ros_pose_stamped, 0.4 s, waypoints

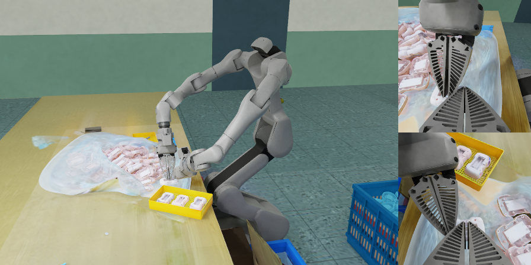R 567 155 33, 6 44 -90, 99 -14 0, 6. L 532 158 32, 9 -80 -59, -99 -11 -1, 0. Camera 964 1688 839, -32 -88 -34, -94 34 0
right_pose: {position: {x: 0.5675, y: 0.1552, z: 0.0328}, orientation: {x: -0.734, y: -0.640, z: -0.172, w: 0.151}}
right_gripper: {position: 0.0056}
left_pose: {position: {x: 0.5315, y: 0.1579, z: 0.0319}, orientation: {x: 0.663, y: -0.598, z: 0.337, w: 0.298}}
left_gripper: {position: 0.0000}

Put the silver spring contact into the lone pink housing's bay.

right_pose: {position: {x: 0.5699, y: 0.1535, z: 0.0312}, orientation: {x: -0.734, y: -0.641, z: -0.172, w: 0.147}}
right_gripper: {position: 0.0034}
left_pose: {position: {x: 0.5306, y: 0.1590, z: 0.0300}, orientation: {x: 0.665, y: -0.598, z: 0.334, w: 0.298}}
